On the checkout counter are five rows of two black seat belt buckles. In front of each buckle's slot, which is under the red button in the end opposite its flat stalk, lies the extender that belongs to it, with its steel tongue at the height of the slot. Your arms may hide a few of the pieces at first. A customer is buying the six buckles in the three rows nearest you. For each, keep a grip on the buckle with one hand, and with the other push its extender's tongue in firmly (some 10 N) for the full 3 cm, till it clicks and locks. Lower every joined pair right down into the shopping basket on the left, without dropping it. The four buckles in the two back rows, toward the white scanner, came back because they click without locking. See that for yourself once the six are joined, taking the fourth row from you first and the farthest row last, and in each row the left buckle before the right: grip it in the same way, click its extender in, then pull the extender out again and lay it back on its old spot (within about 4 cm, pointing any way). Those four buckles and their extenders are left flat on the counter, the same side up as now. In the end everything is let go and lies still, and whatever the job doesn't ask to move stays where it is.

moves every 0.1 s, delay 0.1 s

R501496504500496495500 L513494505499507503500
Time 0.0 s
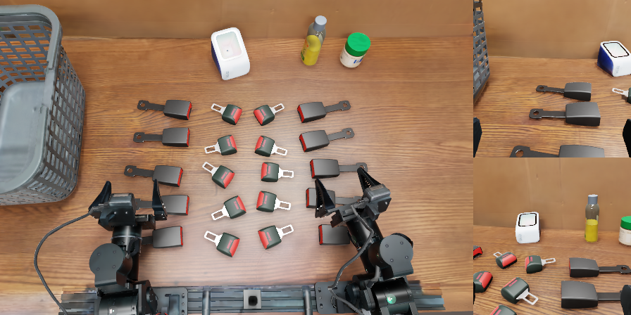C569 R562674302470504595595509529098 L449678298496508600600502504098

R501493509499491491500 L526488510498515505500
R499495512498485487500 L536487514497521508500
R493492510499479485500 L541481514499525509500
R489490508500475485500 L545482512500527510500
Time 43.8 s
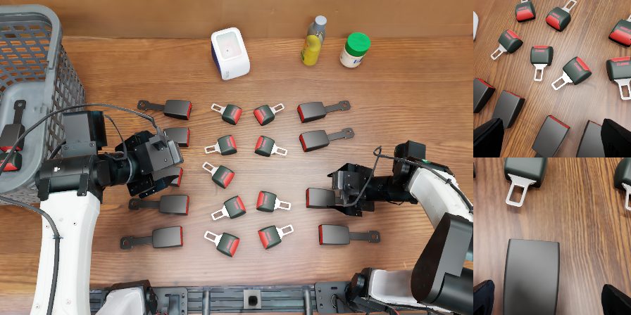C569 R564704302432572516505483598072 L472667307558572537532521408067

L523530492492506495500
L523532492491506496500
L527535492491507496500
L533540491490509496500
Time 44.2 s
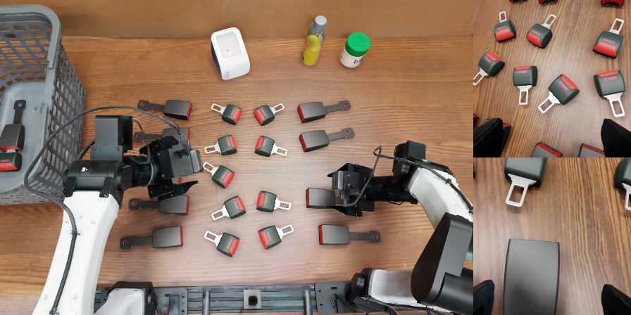C569 R564704302432572516505483598073 L483671306564570531522522405067

L522536491489506497500
L522535490490506497500
L526534491492507497500
L532538488491510497500
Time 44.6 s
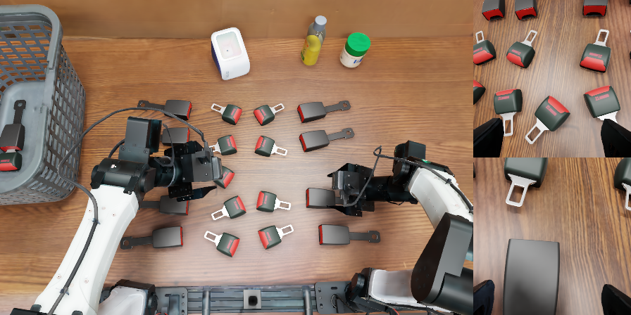C569 R564704302432572516505483598073 L493677306569568523511522403067

L522535489489507498500
L521535489490506499500
L525535490492507499500
L530540488491510499500
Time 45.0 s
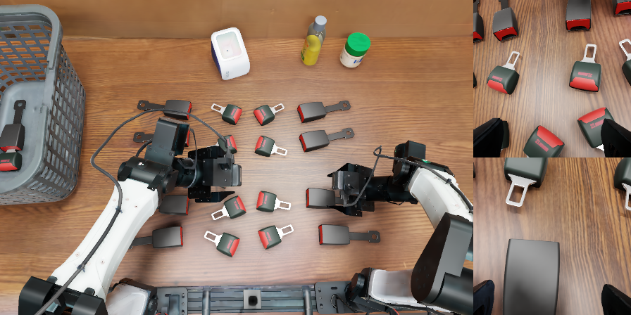C569 R564704302432572516505483598073 L505683304574566515499523403067

L520537488490507500500
L519537491491507500500
L522535494494507499500
L524537494494508499500
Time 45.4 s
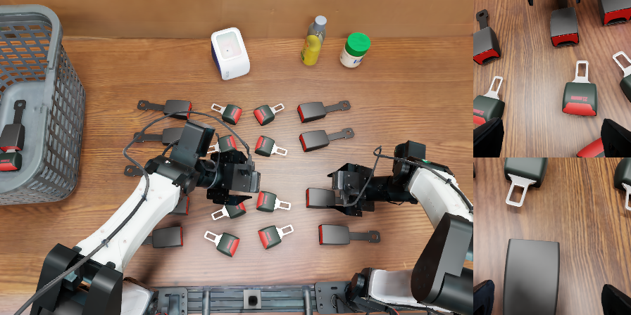C569 R564704302432572516505483598073 L515689303577564506488523404067

L519533494494507500500
L509532494492504502500
L503530497493502502500
L500527500494500502500
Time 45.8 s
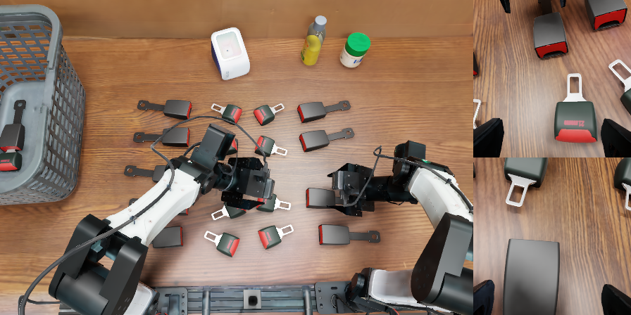C569 R564704302432572516505483598073 L523696301577564498480522404067

L499526499494500502500
L498525498493500502500
L496525498493500503500
L496523498493500503500
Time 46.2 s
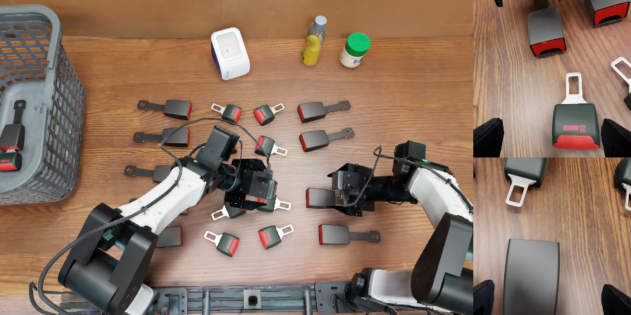C569 R564704302432572516505483598073 L524700301577564496478520404067

L497522499494500502500
L497521500495500502500
L497517500495500501500
L496514500496499501500
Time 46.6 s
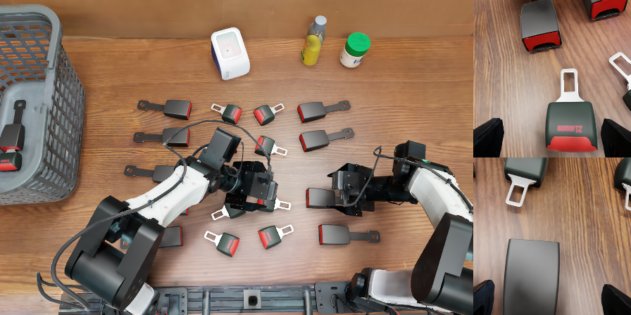C569 R564704302432572516505483598073 L525703301576565494478517404067

L496512501497499501500
L495513500496499501500
L495513500496499502500
L495513500496499502500
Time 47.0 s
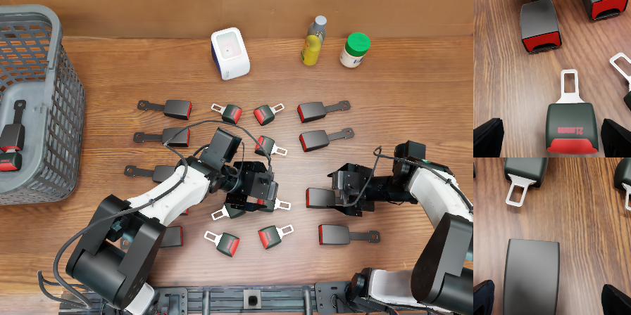C569 R564704302432572516505483598073 L525704301576565493477517404067

L495511500497499501500
L496507500
L497504499
L497503499
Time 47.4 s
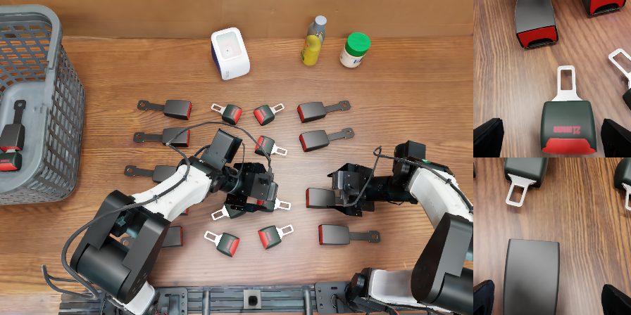C569 R564704302432572516505483598073 L525706301575565492477515404067

L497503500
L497503500
L498503499
L498502499
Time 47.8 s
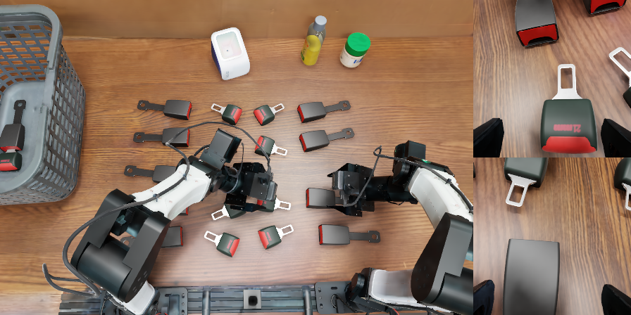C569 R564704302432572516505483598073 L525706301575565492477514404067

L499502498
L499502498
L499501498
hold
hold
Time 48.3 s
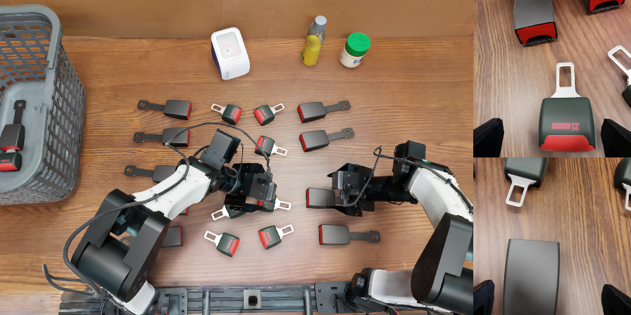C569 R564704302432572516505483598073 L524707300575565492477514404067

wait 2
R501504500 L503505500496499499500
R502508501499499499500 L506511500492498497500
R501515499496499500500 L504518499490498498500
R501521499494499501500 L501520498490498501500
R500523498493499501500 L499519498492498502500
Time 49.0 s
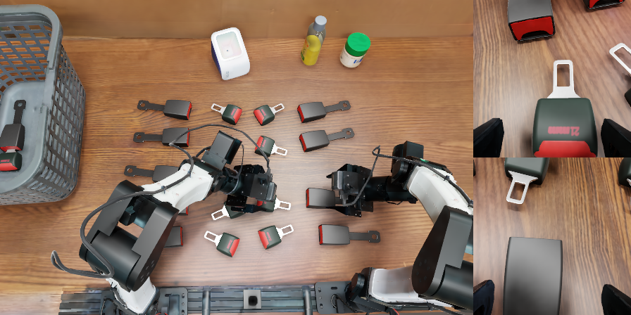C569 R564707301431571513505487599073 L525711300576564488477509403068

R500524496492499502500 L499518499493498502500
R500523495492499501500 L498519500495498503500
R500523494493499500500 L496522500495497505500
R501521494493499499500 L494528498496498507500
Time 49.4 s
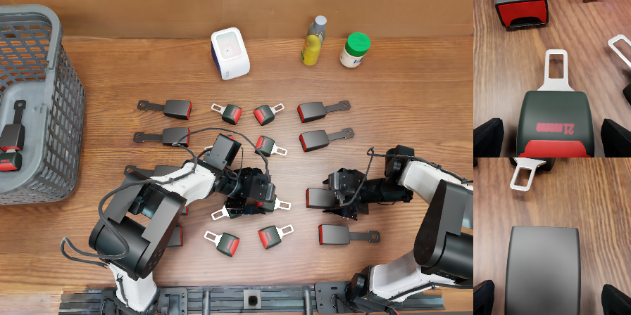C569 R564715300429570506506497600073 L525715299576563484478502402068

R501520491492499499500 L491533496496499508500
R501514492494499499460 L490532496498500509462
R502511494496498498460 L489532496499500511462
R502510492495498497479 L488532501503499513481
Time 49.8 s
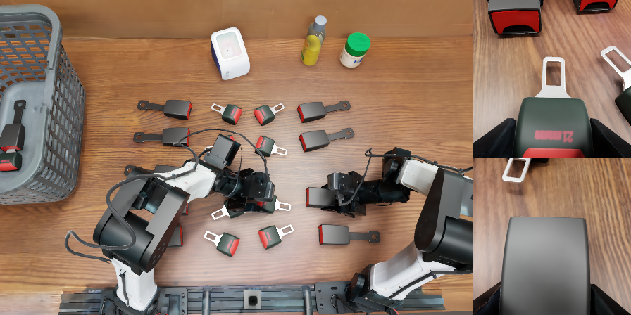C569 R563718300427568505507500600050 L526715297579558480478496403049

R503510492496498496483 L488532501503499513482
R503510492496498496483 L488532501503499513482
R503511491496497496483 L488532501503499513490
R503492497503498495490 L491510506508499510490
R503474503510498493490 L495488511512498507490
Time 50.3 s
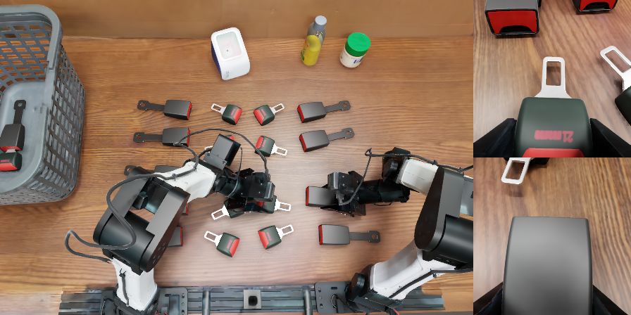C569 R563718300427568505507500600049 L526715297579558480478496403049

R502454508516499493490 L497468513516498504490
R498437516522500496490 L500449515518497500490
R486429511519500501490 L495440503514497499490
R477427504514499503490 L488440490509495501490
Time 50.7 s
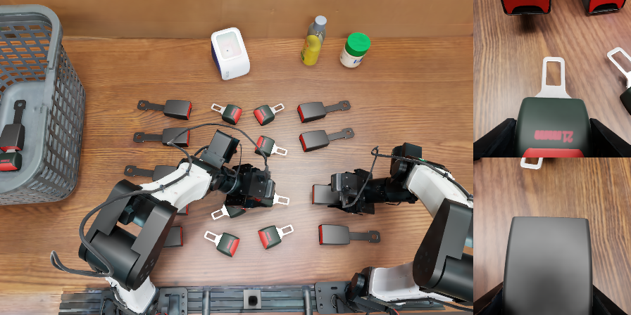C569 R566708300435575511504489599049 L524707300577563489480507402049

R467428493511498504490 L480444480506493503490
R463430486510499505490 L475448475505491504490
R460433479508500506490 L473449474505490504490
R459435476506500506490 L472448476506489504490
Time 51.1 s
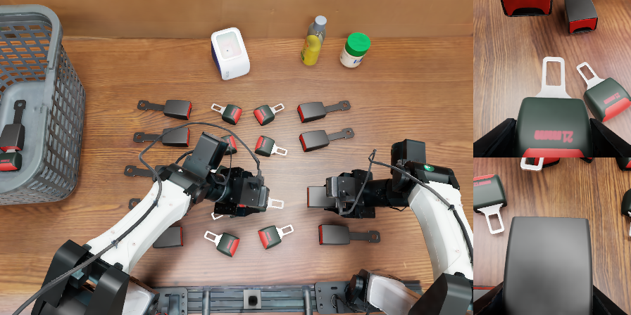C569 R557690293436576513500483599049 L517690292575566496484511402049

R460437475505501506490 L473446479507489504490
R462438475505501507490 L474444482508488503490
R462437471503502508490 L473443482508488503490
R461436468502502508490 L471441480509488503490
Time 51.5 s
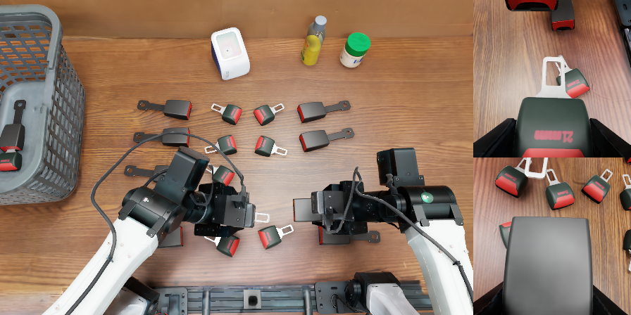C569 R546676283437576512496481598049 L507676281571570503492512401049

R462437468501502508490 L471445478508488503490
R465439469500503509490 L472450480508489502490
R477458480498504508490 L485466489506492500490
R487474489497505507490 L495481498504495499490
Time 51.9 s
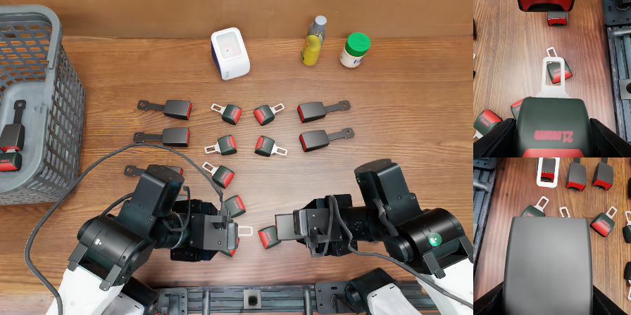C569 R535663272435576510493480598049 L498662271567573512499516401049

R493485496498504506490 L502492500501497498490
R492487496499501506490 L504496499500499498490
R491489495499499507490 L505498499499500497490
R490490495499498507490 L505500496498501498490
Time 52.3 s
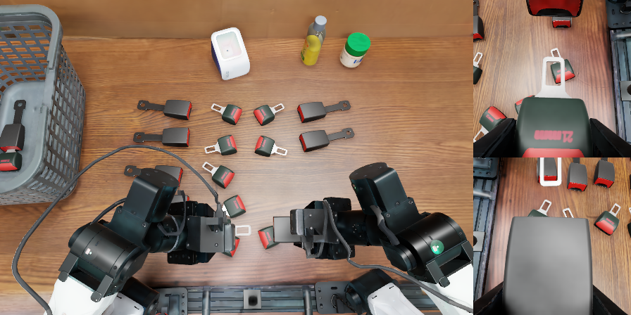C569 R534662271436577510498485599049 L497661271567573514502517402049

R491490495500497507490 L504499496
R491489495501497507490 L504497497
R491487495502497507490 L503496497
R491487494502497507490 L503496497
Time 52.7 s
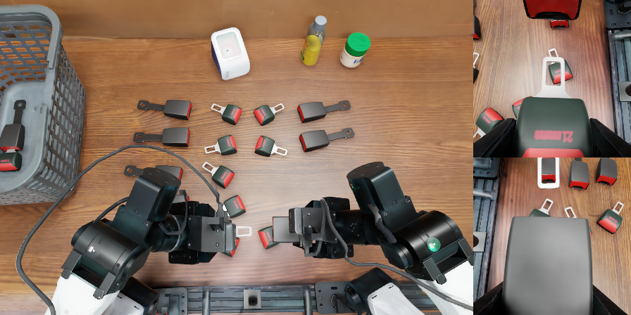C569 R534663271437577509499487599049 L498661271568573513501516401049

R492487495502497507490 L503496497
R492487495502497507490 L503496497
R493488495501497507490 L502496498
R495489495501498506490 L501497499
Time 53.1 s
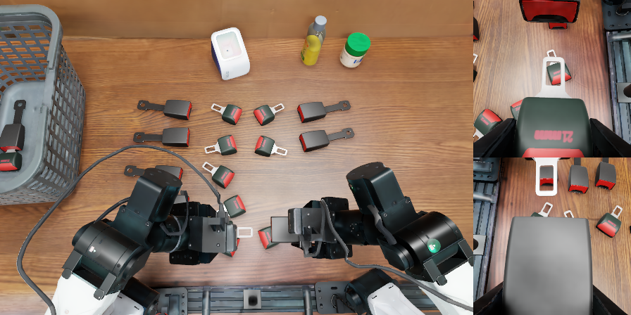C569 R533662271435575509498486599049 L498661270568572512501515401049

R496492497501498504490 L501497499
R498495499 L500497500
R499497500 L500498500
R500498501
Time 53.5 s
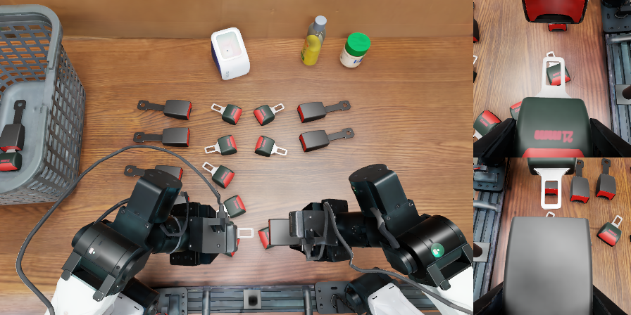C569 R532660270432573508497486599049 L499661270569572512501515401049

R500498501
R500498501
R500500503500501500490 L494498503499500498490
R499501505498502500490 L489498505497500497490
R496510506496503498490 L487492506495501493490
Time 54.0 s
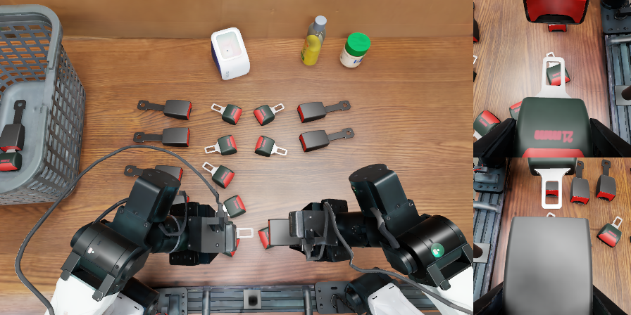C569 R532660270432572508497486599049 L498661270569571511503513401049

R494517505494504497490 L491485507496503490490
R496518503493504496490 L497482506500505490490
R498514499493503497490 L503484501503506491490
R498506498495502499490 L505488497503506494490
